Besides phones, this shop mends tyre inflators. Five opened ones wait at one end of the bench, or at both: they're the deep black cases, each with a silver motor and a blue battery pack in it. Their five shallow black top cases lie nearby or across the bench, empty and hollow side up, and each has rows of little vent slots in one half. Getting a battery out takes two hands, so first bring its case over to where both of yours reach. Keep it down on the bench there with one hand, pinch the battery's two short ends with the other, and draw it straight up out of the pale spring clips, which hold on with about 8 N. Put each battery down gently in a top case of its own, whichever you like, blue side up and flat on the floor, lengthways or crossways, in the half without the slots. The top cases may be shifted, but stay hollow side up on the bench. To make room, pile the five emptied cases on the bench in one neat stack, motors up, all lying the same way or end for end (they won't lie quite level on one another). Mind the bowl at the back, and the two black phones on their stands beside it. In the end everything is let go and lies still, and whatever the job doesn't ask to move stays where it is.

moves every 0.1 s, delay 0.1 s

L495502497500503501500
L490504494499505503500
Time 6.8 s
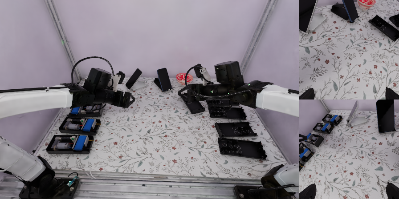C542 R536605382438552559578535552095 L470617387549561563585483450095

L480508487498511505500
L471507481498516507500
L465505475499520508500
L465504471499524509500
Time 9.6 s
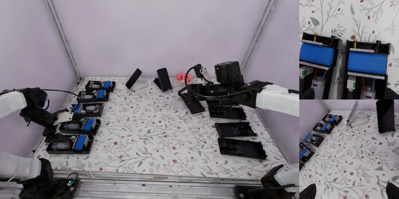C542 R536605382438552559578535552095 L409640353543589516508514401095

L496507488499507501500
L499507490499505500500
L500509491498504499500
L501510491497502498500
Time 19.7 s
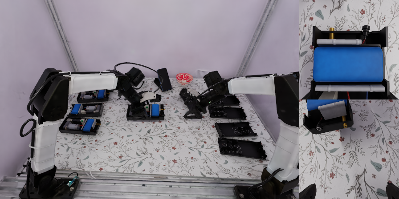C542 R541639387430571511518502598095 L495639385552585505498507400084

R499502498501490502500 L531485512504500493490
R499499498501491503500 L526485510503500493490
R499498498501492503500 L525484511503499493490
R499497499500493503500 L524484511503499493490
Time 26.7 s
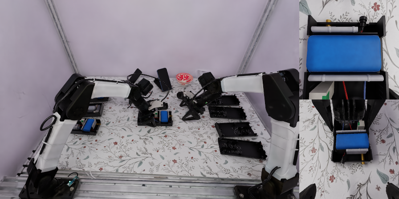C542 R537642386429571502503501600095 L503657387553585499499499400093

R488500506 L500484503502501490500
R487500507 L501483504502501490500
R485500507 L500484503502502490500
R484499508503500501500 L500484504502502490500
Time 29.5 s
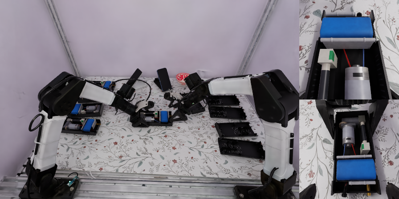C542 R522643386429571501504502600095 L495657388577564498498500400094

R493497507503500501500 L502491501500501497500
R495498504 L501492501500501497500
R498499503 L501493501
L501494502
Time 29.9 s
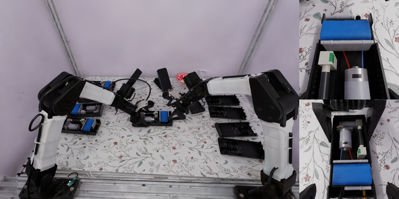C542 R520642388429570503503499600095 L496656388578562497497500400094

L501495502
L501496501
L501497502
L500498502
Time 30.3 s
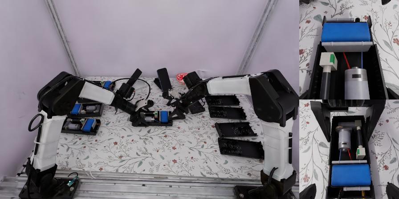C542 R520642388429570503503499600095 L496655388579562497497500400094

L501499501
hold
hold
L500499501500500500477
L500499501500500500477
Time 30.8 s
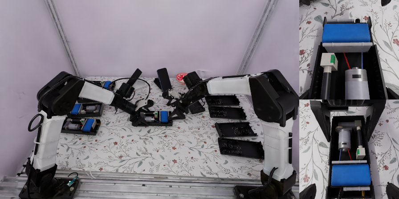C542 R520642388429570503503499600095 L496655388579562497497500400087

L500499501500500500484
L501499501500500500487
L501499501500500500487
L500499501500500500487
R494504500 L497507498498499503490
R489509500 L494515495497499505490
R485512500 L490523491495498508490
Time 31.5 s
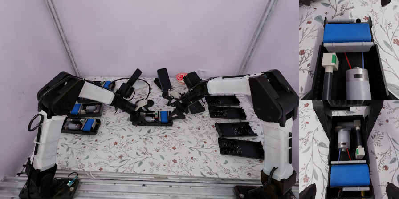C542 R520642388429570503504499600095 L496655388579562497497500400085

R484512499501499500500 L487530488493498510490
R485509500 L485535486492497512490
R488504502 L484537485492497513490
R491503503 L482541484491497514490
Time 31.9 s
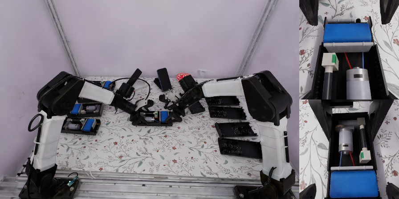C542 R516647387429571501503501600095 L496655388579562497497500400085

R492504503 L481544483490497515490
R493505502 L479546482490497516490
R494506501 L479549481489497516490
R495506501 L478550481489496517490
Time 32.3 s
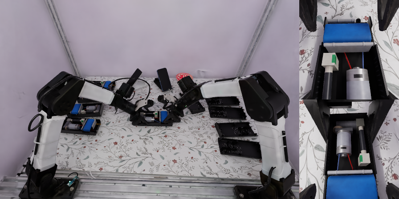C542 R515649388429570502503500600095 L496655388579562497497500400085

R495506500 L478549481489496516490
R496508500 L478549481489496516490
R496507499 L478549481489496516490
R497505498 L478549480489497516490
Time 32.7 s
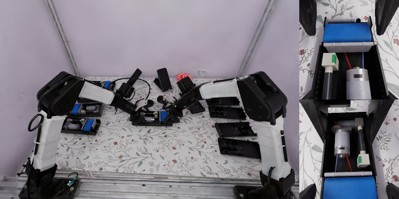C542 R514650388429570503503499600095 L496655388579562497497500400085

R497504498 L478549480489497516490
R498503497 L478548482489496516490
R498503497 L478548482489496516490
R498504497 L478548482489496516490
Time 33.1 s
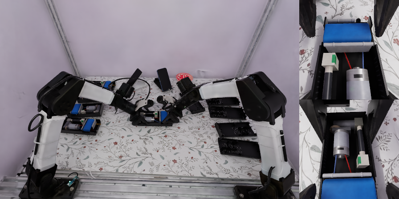C542 R514650388428570503503499600095 L496655388579562497497500400085

R499504497 L478548482489496516490
R500504497 L478548482489496516490
R502504497 L478548482489496516490
R502504497 L478548483489496516490
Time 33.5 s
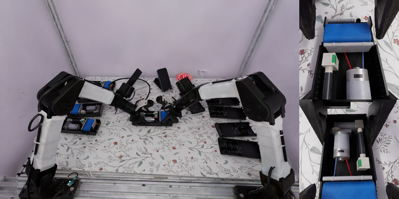C542 R513650388428570503503498600095 L496655388579562497497500400085

R501502498 L477548483489496516490
L477548483489496516490
L478548482489496516490
L478548482489496516490
R500499500500499500461 L478548482489496516490
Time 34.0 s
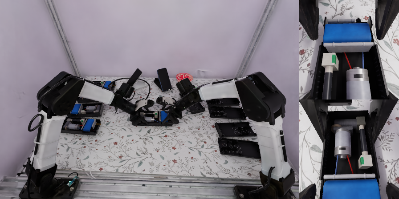C542 R514651388429570503503499600095 L496655388579562497497500400085

R500499500500499500461 L477548483489496516490
R500499500500499500474 L478548483489496516490
R500499500500499500484 L478548482489496516490
R500499500500499500484 L478548482489496516490
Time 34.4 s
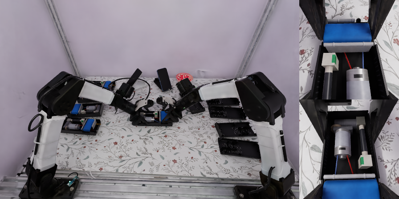C542 R514651388429570503503499600073 L496655388579562497497500400085

R500499500499499500484 L478548483489496516490
R500494500 L477548483489496516490
R500488499 L478548482489496516490
R500482499 L478547483489496516490
R500476499 L478548482489496516490
R501467499 L477548483489496516490
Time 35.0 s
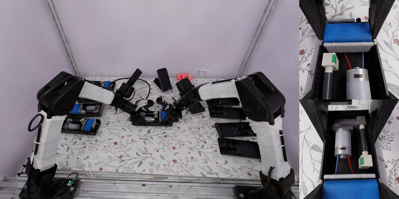C542 R514651387430571502502499600073 L496655388579562497497500400085

R502459500 L478548483489496516490
R503453502502500503490 L478548483489496516490
R503449503504500504490 L478548482489496516490
R502452503505500504490 L478548482489496516490
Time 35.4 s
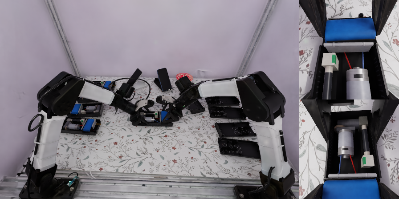C542 R514649386432573499502503600073 L496655388579562497496500400085

R501456503505500505490 L478548483489496516490
R501462504505500505490 L478548482489496516490
R502468504505500504490 L477548483489496516490
R501472505505500504490 L478547483490496515490
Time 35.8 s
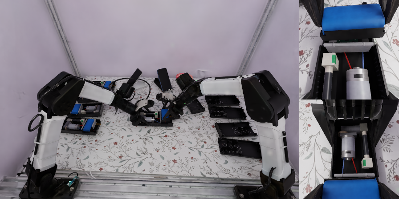C542 R514644385432573499502504600073 L496655388579562497496500400085

R500472506505500505490 L477547483490496516490
R500473507506500505490 L478547483489496516490
R499478507505500504490 L477547483489496516490
R498488504503499503490 L477547483490496516490
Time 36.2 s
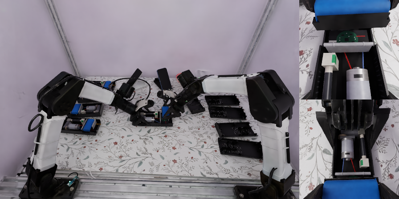C542 R515638387430571502503499600073 L496655388579562497496500400085

R497499501 L477547483490496516490
R498505498 L478547483489496516490
R499507498 L477547484489496516490
R499507498 L477547484490496516490
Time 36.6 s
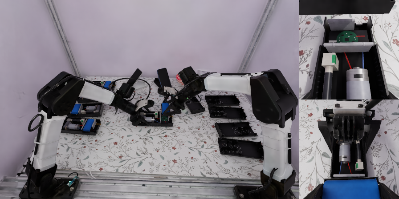C542 R514635387429570503502498600073 L496655388579562497496500400085

R499507498 L477547483490496516490
R500507499 L478547483489496516490
R500507499 L478547483490496515490
R500507499 L477547483490496516490
R500507499 L477547483490496516490
R500507499 L477547483489496516490
R501506499 L477547484489496516490
R501505499 L477547483490496516490
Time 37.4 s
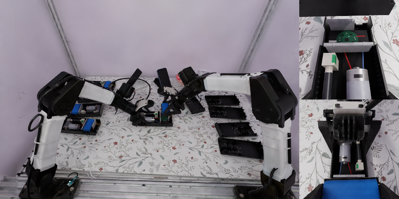C542 R514636387428570503502498600073 L496655388579562497496500400085

R501503499 L477547483490496515490
R501502499 L478547483490496516490
R501502499 L477547483489496516490
R501502499 L478547483490496516490
L477547484489496516490
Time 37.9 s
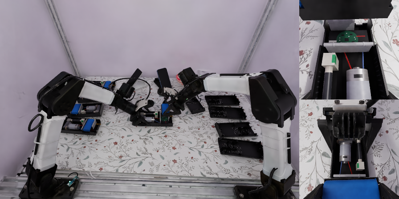C542 R514637387429570502502499600073 L496655388579562497496500400085

L477547483490496515490
L477547483489496516490
L478547483489496516490
R505493500 L481540485491497513490
R511486500 L484533488493497511490
R522482498500506500490 L489521493495498507490
R532477497500512501490 L495509497498499503490
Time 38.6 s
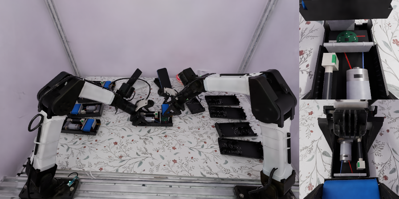C542 R516638387429570502502500600073 L496655388579562497496500400085

R536477495500519502490 L497503499499499501490
R533474499503524503490 L500498500500500499490
R529476504506527504490
R529482508506530503490
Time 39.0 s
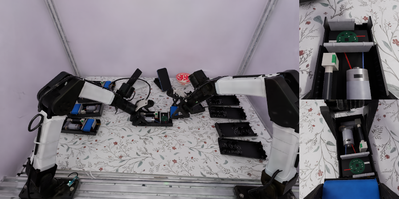C542 R527636382430570510518504598073 L496655388579562497496500400085

R531485511506531503490
R532485514506533502490
R532484515507533503490
R533483514508534503490
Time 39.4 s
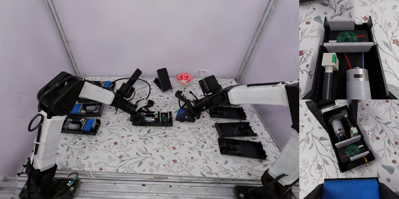C542 R536637380434570527542504591073 L496655388579562497496500400085

R534483514508534503490
R536484514508534503490
R539484515508534503490
R542485514508535503490
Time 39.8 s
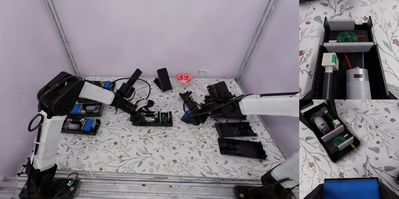C542 R544638378443569544564503577073 L496655388579562497496500400085

R547486512508535502490
R550486510509535502490
R554486509509534502490
R556486508510533502490
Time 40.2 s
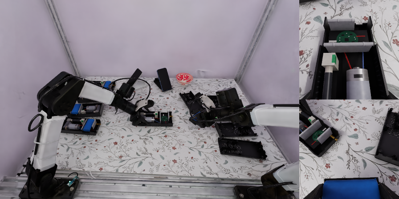C542 R557639377457568559582502557073 L496655388579562497496500400085

R545486510509527502490
R545487508509526502490
R546487507509525501490
R546488505509524501490
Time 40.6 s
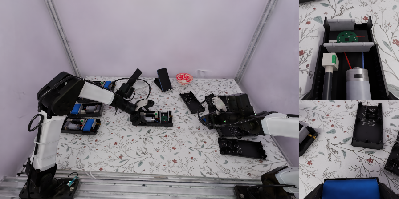C542 R568639376469566568592502539073 L496655388579562497497500400085

R545487505509522500490
R542487505509521500490
R539489505508519500490
R536490505508517500490
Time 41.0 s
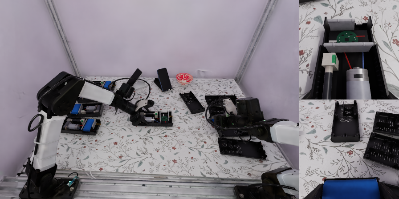C542 R578639374479565573596502526073 L496655388579562497497500400085

R534492505508516500490
R532494505508515499490
R529495505508514499490
R526494506508513499490
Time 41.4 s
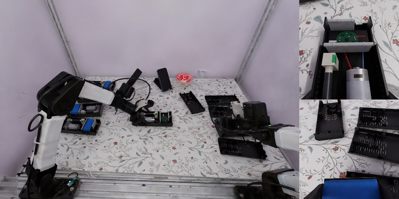C542 R587642373487564576599502515073 L496655388579562497497500400085

R522491508508511499490
R518490509509510499490
R515491509508509499490
R513493509508508499490
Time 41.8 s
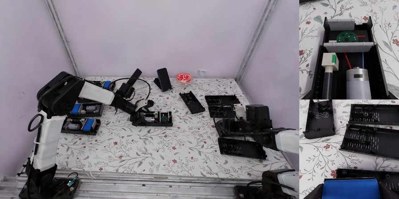C542 R590644372490563577599502512073 L496655388579562497497500400085

R514495509507508499490
R514497509507508498490
R513494508506508498490
R511491509507507498490
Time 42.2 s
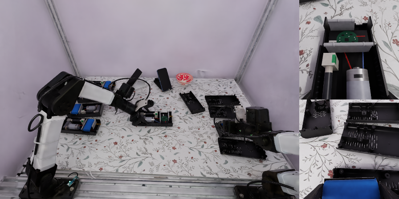C542 R591647372491563577599502510073 L496655388579562497497500400085

R510487509507507499490
R510487509507507499490
R510489508506507499490
R511490507505507498490
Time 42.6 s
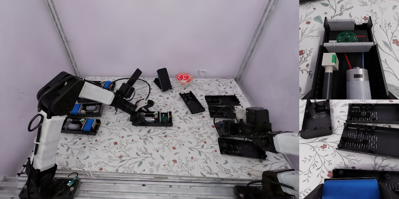C542 R591646373491561579600502510073 L496655388579562497497500400085

R510491507505506498490
R507493505503505499490
R505495503502503499490
R502497502
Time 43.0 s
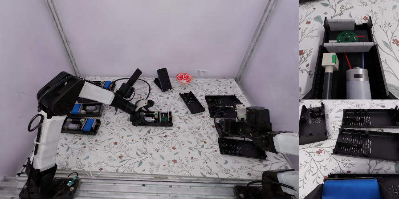C542 R593644374496559581600500505073 L496655388579562497497500400085

R500497501
R499498501
R499497501
R499498501
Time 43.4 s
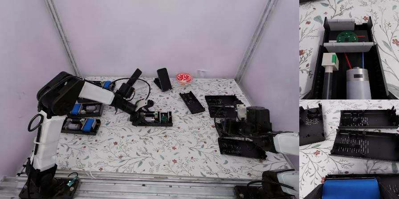C542 R594644374497558581600500504073 L496655388579562497497500400085

R499498501
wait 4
R498499501
hold
R500504500498500500490
R502510498496500500490
R502515496494500499490
R503520495492500499490
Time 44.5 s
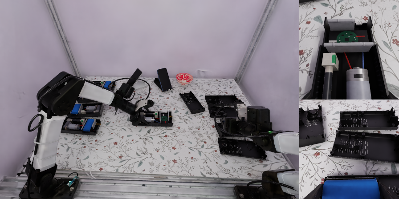C542 R594644375498559581600500503073 L496655388579562497497500400085

R501521494492499499490
R501520494492499499490
R500516495494499499490
R499514495495499499490
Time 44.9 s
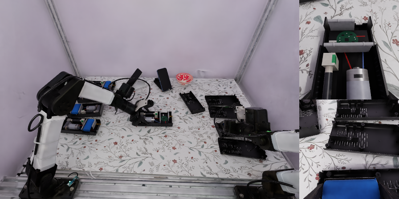C542 R595649374498564577600500502073 L496655388579562497497500400085

R499513495495499499490
R499514495494499499490
R499513495495499499490
R499513495495499499490
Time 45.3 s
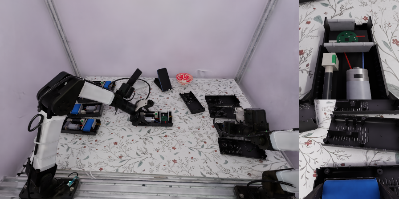C542 R595652373499567574600499502073 L496655388579562497497500400085

R499513495495499499490
R500511496496499499490
R499509497497499499490
R499506497
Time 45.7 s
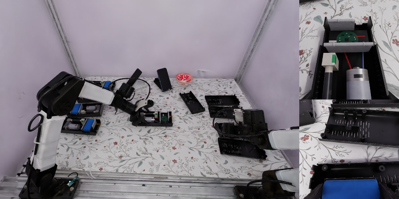C542 R595654372499569572600499502073 L496655388579562497497500400085

R499505498
R499504498
R499504498
R499504498
R500503498
